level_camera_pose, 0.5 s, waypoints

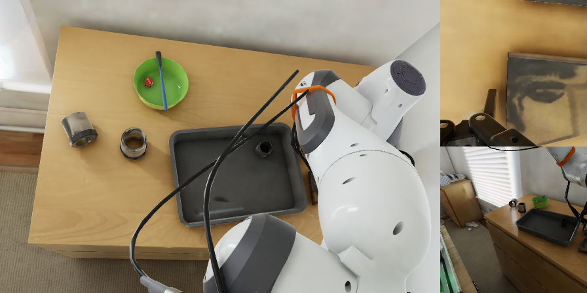R 426 840 307, 0 100 0, -100 0 -9, 81. Camera 850, 22 93 31, 97 -23 0
R606710327500600500400500491081

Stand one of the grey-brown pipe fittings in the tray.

R606703327500600500400500491085
